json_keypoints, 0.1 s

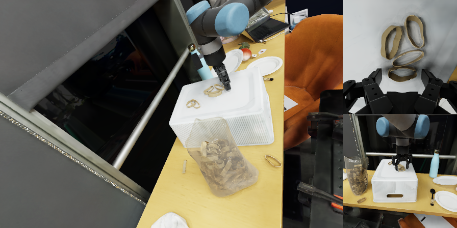R 632 -137 175, 0 0 -100, 63 -77 0, 68. Camera 303 371 583, 69 -44 -57, -72 -51 -48
{"arm": {"points": [632.5, -136.7, 294.9, 604.3, -102.4, 175.0, 660.2, -170.9, 174.8]}}

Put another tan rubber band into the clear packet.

{"arm": {"points": [632.3, -136.4, 293.6, 614.6, -115.1, 173.6, 649.7, -158.1, 173.6]}}
